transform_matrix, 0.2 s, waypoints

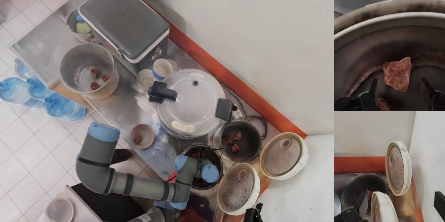R 466 -377 569, 85 -2 -53, -1 -100 2, 87. L 462 -141 131, 12 12 -99, 73 -68 0, 58. Camera 365 30 1225, 15 15 -98, 71 -70 0
right matrix: 0.525 -0.010 0.851 0.466 0.014 -1.000 -0.021 -0.377 0.851 0.023 -0.525 0.569; gripper: 0.087
left matrix: 0.674 0.729 0.118 0.462 0.718 -0.685 0.123 -0.141 0.171 0.002 -0.985 0.131; gripper: 0.058

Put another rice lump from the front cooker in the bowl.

left matrix: 0.680 0.724 0.119 0.466 0.712 -0.690 0.128 -0.138 0.175 -0.002 -0.985 0.098; gripper: 0.059
